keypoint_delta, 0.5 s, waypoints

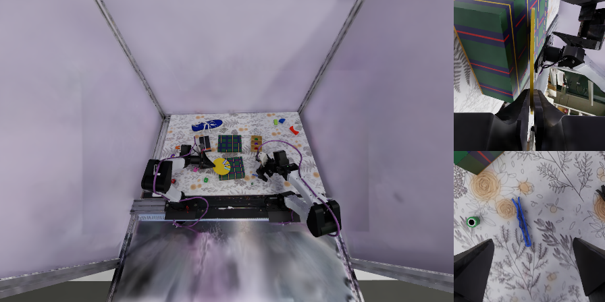R 204 887 365, -56 75 35, 53 0 85, 83. L -104 865 399, 94 31 12, 31 -95 4, 3. Camera 958, -2 86 50, 100 2 0

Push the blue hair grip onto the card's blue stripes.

R513523501494490460459492487 L500500500499505499502496499
